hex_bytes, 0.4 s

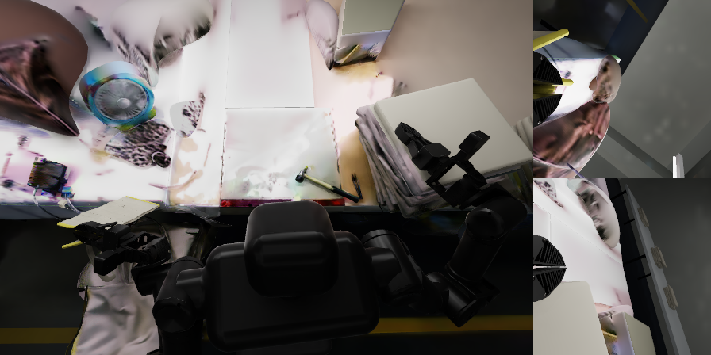R 399 691 416, -43 22 88, 88 34 34, 0. L -545 789 132, -96 4 26, 20 -54 82, 10. Camera 1080, 0 94 35, 100 0 0

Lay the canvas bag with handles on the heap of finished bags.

8EF9DC74F6AD89099EFFF8475127A68CF8467F0FFF
